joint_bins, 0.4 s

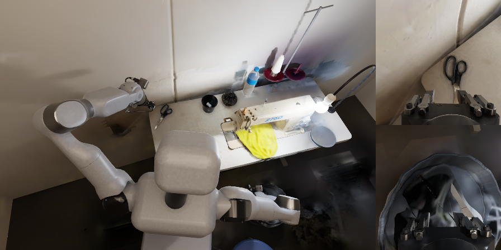R joints -53 34 -47 59 77 -12 23, 193 -597 320, 17 -38 -91, 5 -92 39, 44. L joints 90 62 -46 -105 -147 32 -5, 535 200 919, 38 -14 -91, -34 -94 0, 40. Camera -149 -35 1943, 50 2 -87, 8 -100 3

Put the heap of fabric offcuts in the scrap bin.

127 120 129 140 130 126 132 129 128 128 128 128 128 128 128 116
